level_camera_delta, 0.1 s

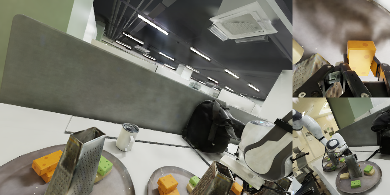R 584 319 466, 33 93 14, -47 4 88, 41. Camera 346, 6 16 99, 93 -36 0

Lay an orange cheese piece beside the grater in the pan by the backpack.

R500508503503500502459
